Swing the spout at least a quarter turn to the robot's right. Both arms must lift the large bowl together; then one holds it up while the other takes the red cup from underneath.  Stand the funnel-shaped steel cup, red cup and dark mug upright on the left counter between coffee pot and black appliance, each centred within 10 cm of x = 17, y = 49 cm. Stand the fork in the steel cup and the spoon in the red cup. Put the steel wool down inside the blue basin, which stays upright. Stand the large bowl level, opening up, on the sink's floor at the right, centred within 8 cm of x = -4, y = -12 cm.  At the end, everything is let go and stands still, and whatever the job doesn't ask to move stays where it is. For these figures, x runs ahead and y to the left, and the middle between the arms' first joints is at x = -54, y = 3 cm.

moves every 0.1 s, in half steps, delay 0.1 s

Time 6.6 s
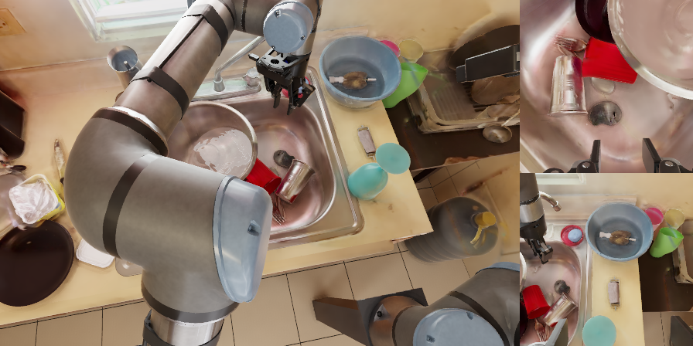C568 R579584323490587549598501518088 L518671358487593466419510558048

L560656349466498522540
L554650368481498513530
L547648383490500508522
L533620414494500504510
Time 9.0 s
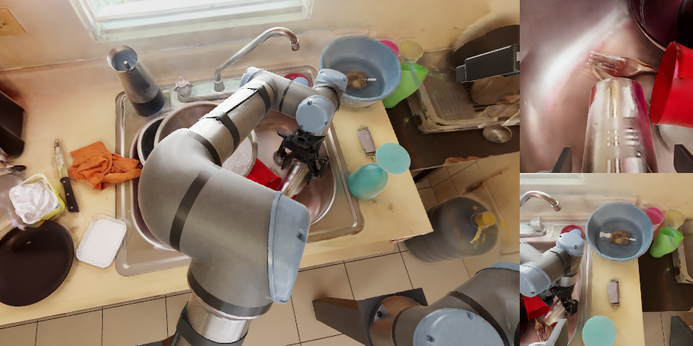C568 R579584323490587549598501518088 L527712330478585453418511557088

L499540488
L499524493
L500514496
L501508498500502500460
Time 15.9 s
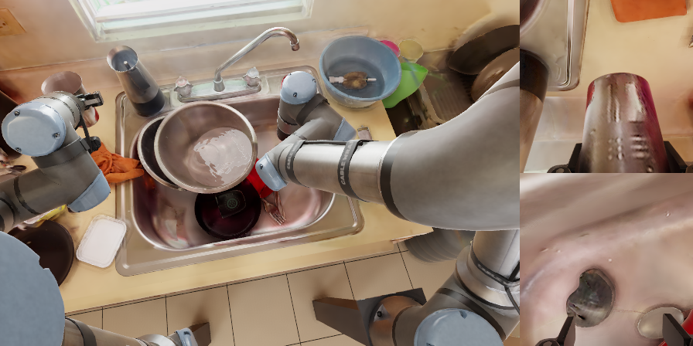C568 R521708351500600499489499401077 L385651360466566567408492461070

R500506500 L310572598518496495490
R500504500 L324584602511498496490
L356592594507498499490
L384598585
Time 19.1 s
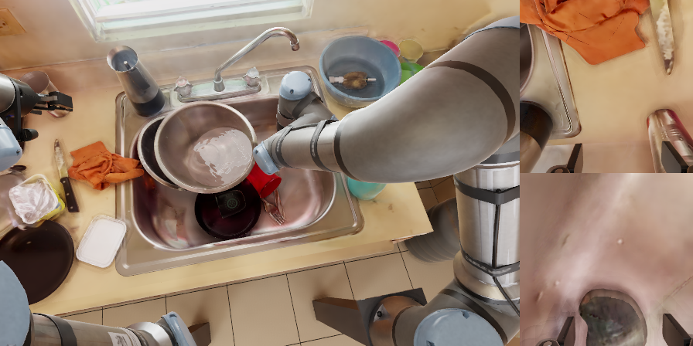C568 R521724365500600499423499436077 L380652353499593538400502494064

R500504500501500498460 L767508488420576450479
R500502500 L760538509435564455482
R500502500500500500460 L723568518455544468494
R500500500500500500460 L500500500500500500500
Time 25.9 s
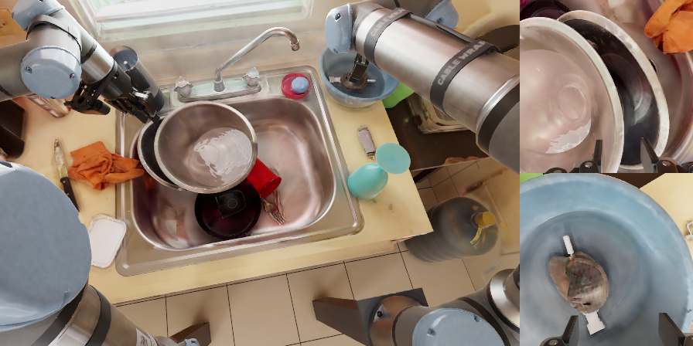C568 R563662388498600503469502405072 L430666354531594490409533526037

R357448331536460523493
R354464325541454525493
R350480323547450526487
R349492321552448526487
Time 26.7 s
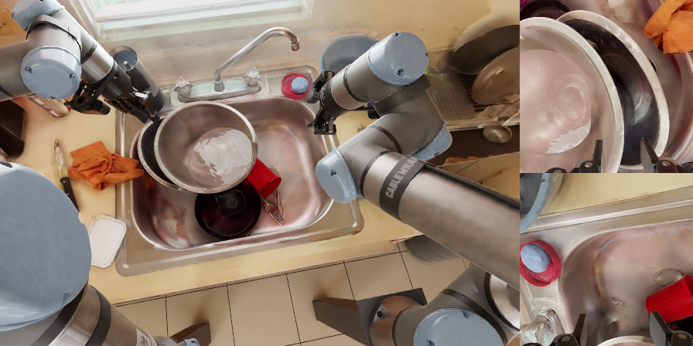C568 R529657350474591532502534406056 L430666354531594490409533526037

R350552332566452515492
R350560337564456514493
R351574346563460511500
R354586354559464510500
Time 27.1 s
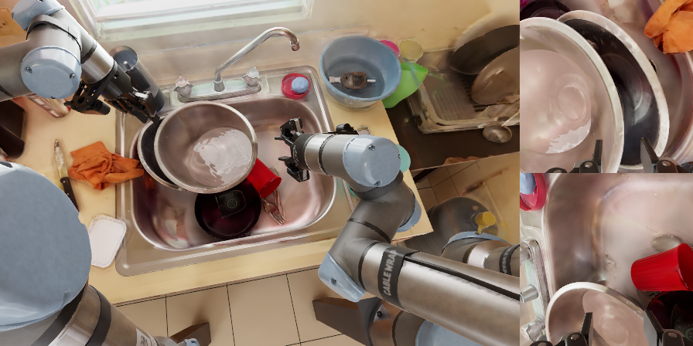C568 R510664330461578549518558421047 L430666354531594490409533526037

R365590381551470508500
R376594406543476507500
R404578441531484505500
R429564468521490503500
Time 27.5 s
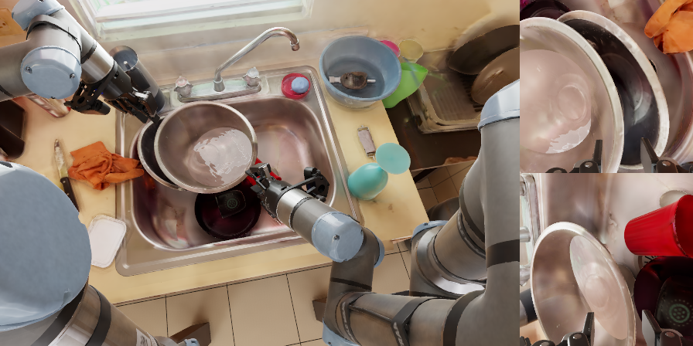C568 R492675315451565559525575439045 L430666354531594490409533526037

R457542484513494501500
R475526493506496501500
R487514499
R494506499
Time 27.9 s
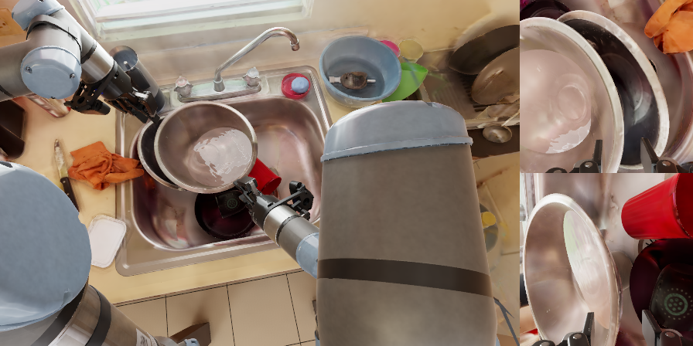C568 R486681312449560561526579444045 L430666354531594490409533526037

hold
hold
hold
hold
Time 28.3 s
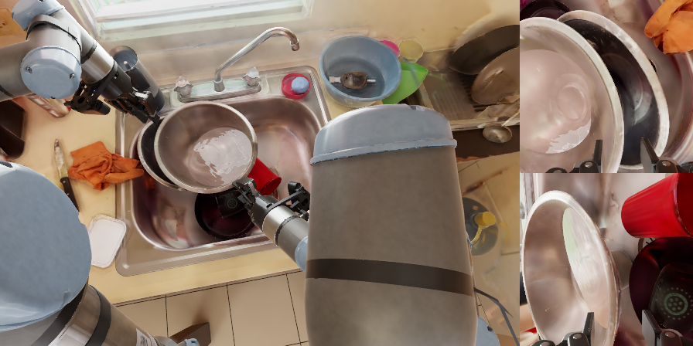C568 R485681312448560561527579445045 L430666354531594490409533526037

hold
R498502505 L503508499
R494504513 L506516501499500497500
R487512525499500497500 L513534500
R478520534498500495500 L520552496498500495500
R474528538498500495500 L525562494
R470534541 L527568493
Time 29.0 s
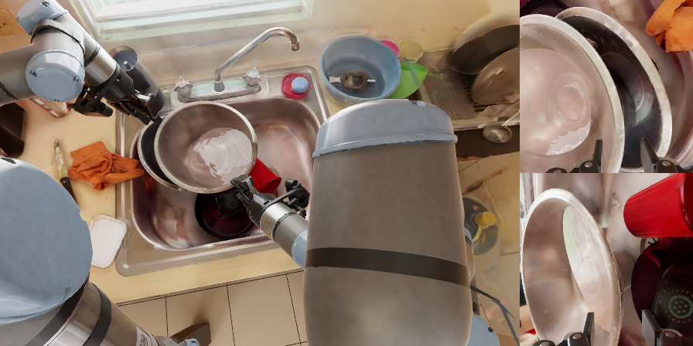C568 R484682314449560561527579445045 L431669354532594490410534526037

R471534539 L526566492
R473534536 L523562493
R478528529 L519550493
R483522523 L516538494
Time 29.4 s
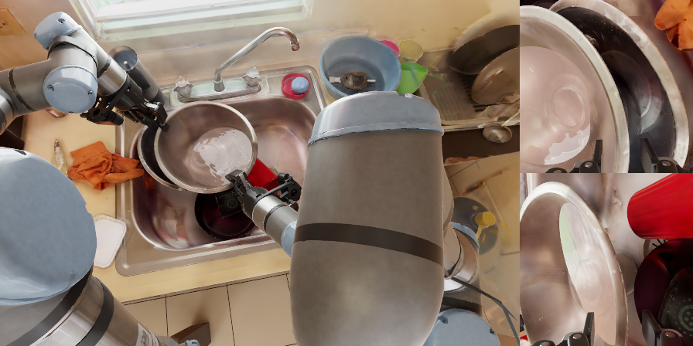C568 R480687319449561561528578444045 L434677354533594490410535526037

R491514516498500499460 L511524496498500499463
R494508508498500499460 L508516497498500499463
R498504505498500499460 L505510498498500499463
R499504502498500499460 L503506499
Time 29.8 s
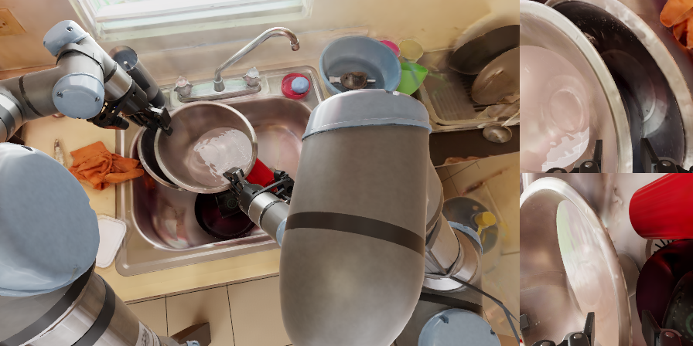C568 R478688321449562560528578444030 L435680353533594489410535526023

R502502501500500500471 L503504499500500500478
R502500501500500500486 L503502499500500500488
R500498500500500500490 L503502499500500500488
R500498500500502500490 L503502499500500500488
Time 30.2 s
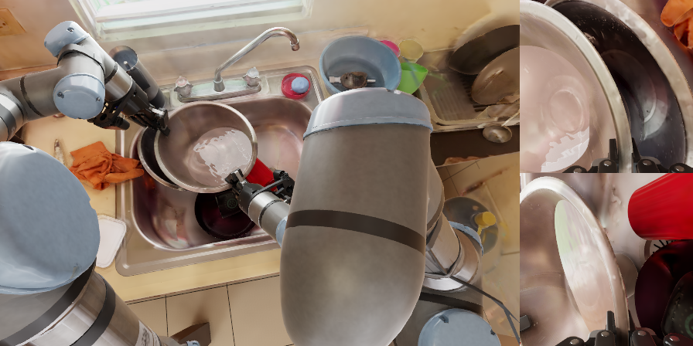C568 R478689321450562560529577444011 L435680353533594489410535526013

R500498500500502500490
hold
hold
hold
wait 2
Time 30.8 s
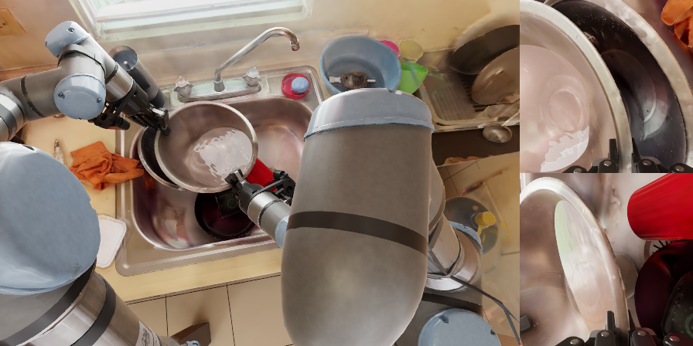C568 R478689321450562560528577443011 L435680353533594490410535526013

R500494500 L501496498
R500490500 L501492498
R500474500 L501476498
R499458502 L501460498
R504426502501498498490 L503432499498500495490
R508400502500498496490 L507410499499500493490
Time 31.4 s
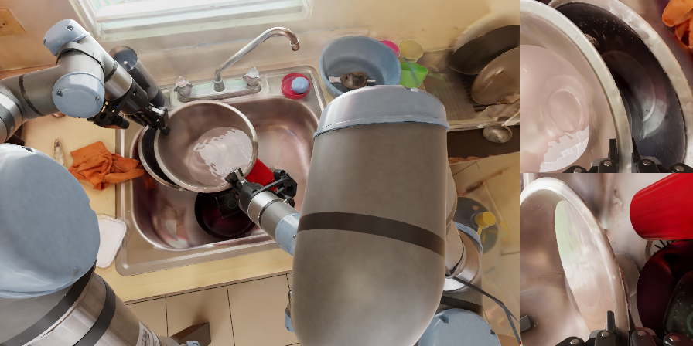C568 R479686321450563560529577443011 L435678353534594489410535526013

R521372503500498491490 L518390499497500488490
R531352503498500486490 L529378500496500485490
R548344505497500483490 L546372501497500483490
R564340505498500481490 L560372503496500480490
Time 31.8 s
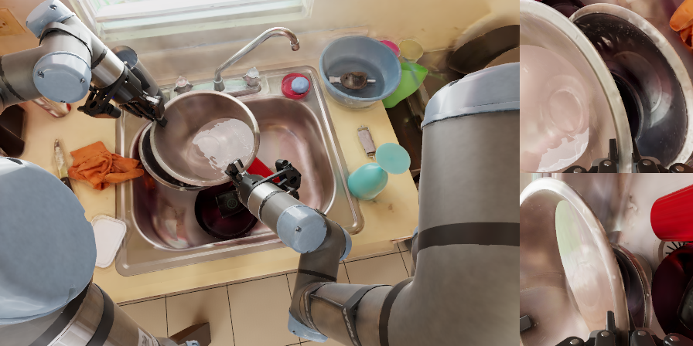C568 R480673321453565560532576443011 L437667354537592489412539526013

R582346509497500483490 L580378504496500480490
R594352510497500483490 L594382506496500480490
R610364511498500486490 L611390507497500483490
R619376513498500490490 L621396509497500488490
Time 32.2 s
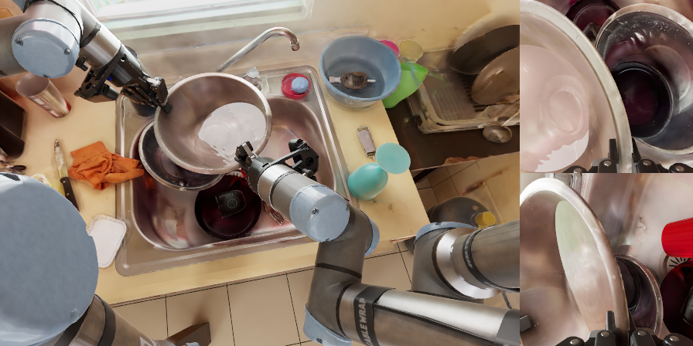C568 R491653322459570559538572442011 L447651355545588487415547525013

R630392513499500493490 L632404510500500491490
R637404514 L640410511
R635420513 L638422511
R633432512 L636432511
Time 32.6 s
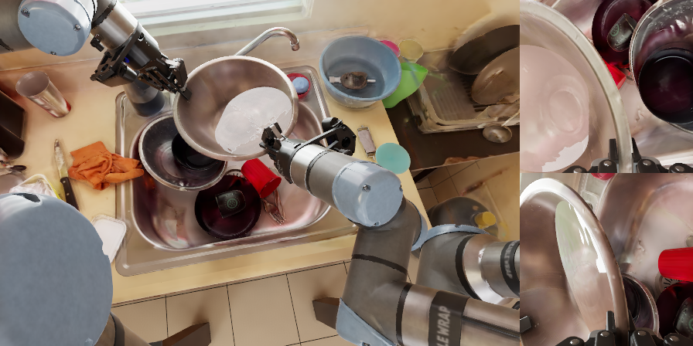C568 R505641324461571558540570441011 L460641356548587487417550524013

R610448511 L613448508
R586462509 L590460506
R557476506 L560474503
R533486504 L537484501
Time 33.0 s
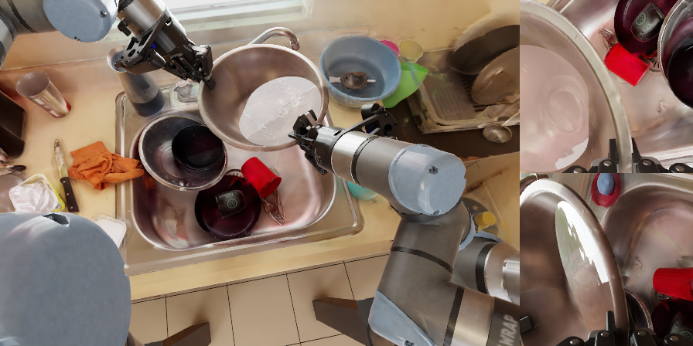C568 R519635325461571558540570441011 L474635357548587487417550525013

R517492501 L520490500
R506494501 L512494499
R503496499 L507496499
L505498498
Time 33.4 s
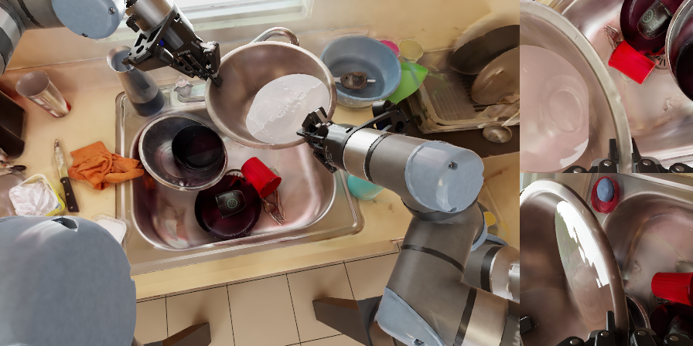C568 R522634326461571558540570441011 L477633358548587487417550525013

L503498499
hold
hold
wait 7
L503498499498500499533
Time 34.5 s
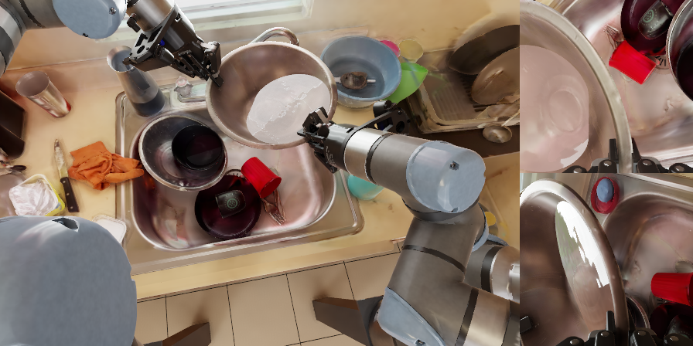C568 R522633326461571558540570441011 L477633358548586487417550525013

L503496499498500499533
L503498499498500499533
L501498498500500500533
L495490502500500500522
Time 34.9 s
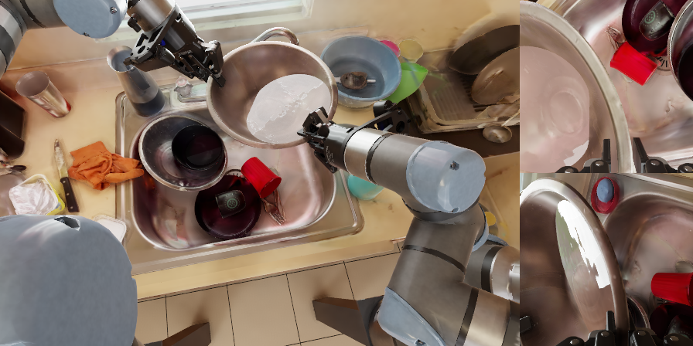C568 R522633326461571558540570441011 L478634357549586486417551524031

L489482504500500500507
L473456505502502501500
L460432506504504502500
R513498506 L451422486512518508500
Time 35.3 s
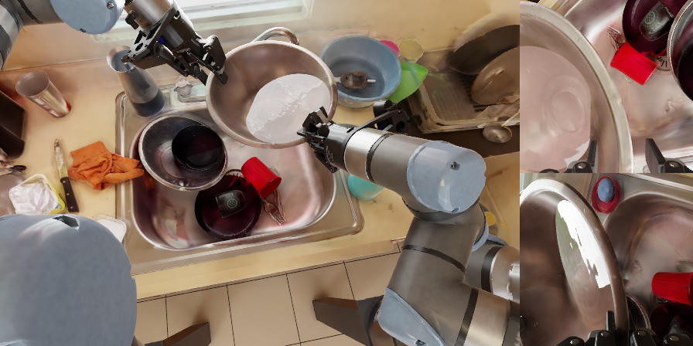C568 R522633326461571558540570441011 L476631358549586486417551524045

R527494508 L445418466520532514500
R564486527500502500490 L466456440533554524500
R597476542500504500490 L487494422543574531500
R631470564500506500490 L518546418548594540506
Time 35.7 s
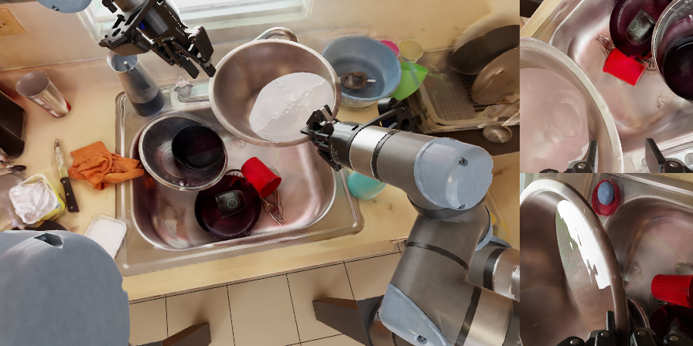C568 R525633327461571558540570441011 L471623354543590487419544538045

R658464583500510500490 L543586421550606545506
R675466593500510500490 L560612435546616548514
R688468599500512500490 L571628447542622552514
R698474591499512502490 L573634461534626555517
